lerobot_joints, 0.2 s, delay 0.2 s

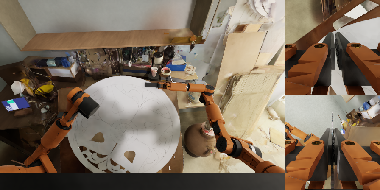R joints 141 -91 -73 -33 78 97 -58, 564 -33 309, 3 100 5, 77 1 -63, 2. L joints -107 -91 137 -115 18 142 -111, 396 375 165, 9 45 -89, 99 -17 1, 2. Torso joints 27. Base. Camera 57 -1 800, 66 -1 -75, 0 -100 1
{"right_j1.pos": 140.6, "right_j2.pos": -90.8, "right_j3.pos": -72.5, "right_j4.pos": -32.5, "right_j5.pos": 77.9, "right_j6.pos": 97.2, "right_j7.pos": -58.3, "right_grip.pos": 3, "left_j1.pos": -107.2, "left_j2.pos": -91.3, "left_j3.pos": 136.8, "left_j4.pos": -115.3, "left_j5.pos": 18.4, "left_j6.pos": 142.3, "left_j7.pos": -111.2, "left_grip.pos": 3, "t1.pos": 26.6, "forward.pos": 0.0, "left.pos": 0.0, "turn_left.pos": 0.0}

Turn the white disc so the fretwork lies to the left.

{"right_j1.pos": 140.6, "right_j2.pos": -90.8, "right_j3.pos": -72.5, "right_j4.pos": -32.5, "right_j5.pos": 77.9, "right_j6.pos": 97.2, "right_j7.pos": -58.2, "right_grip.pos": 0, "left_j1.pos": -105.5, "left_j2.pos": -100.4, "left_j3.pos": 142.5, "left_j4.pos": -109.5, "left_j5.pos": 23.7, "left_j6.pos": 143.3, "left_j7.pos": -115.4, "left_grip.pos": 0, "t1.pos": 26.6, "forward.pos": 0.0, "left.pos": 0.0, "turn_left.pos": 0.0}
